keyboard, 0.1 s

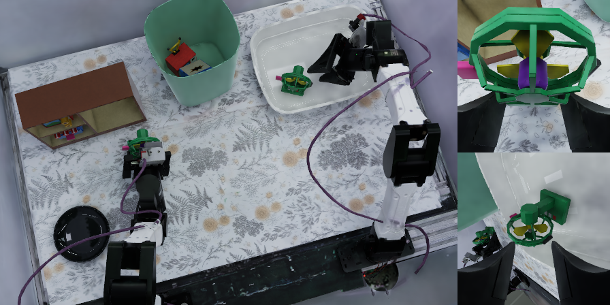R 243 1268 525, -66 69 30, 67 72 -17, 51. L -237 1319 310, -24 29 93, 95 27 16, 66. Camera 1387, 0 97 23, 100 0 0

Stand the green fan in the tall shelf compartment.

L> a6 f2 i1 q1 l1 x42
